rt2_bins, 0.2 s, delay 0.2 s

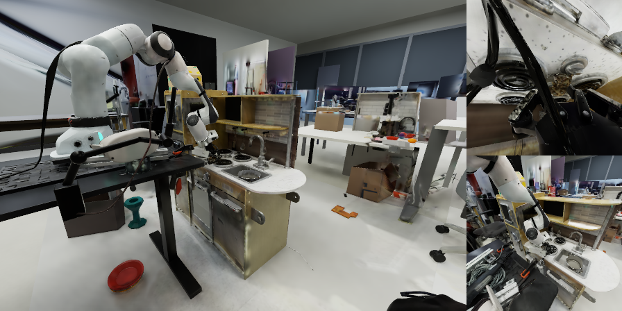R 604 55 27, 54 29 -79, -41 91 6, 56. Camera -49 -955 404, 60 74 -29, 78 -63 0

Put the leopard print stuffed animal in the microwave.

0 128 128 128 128 129 128 210
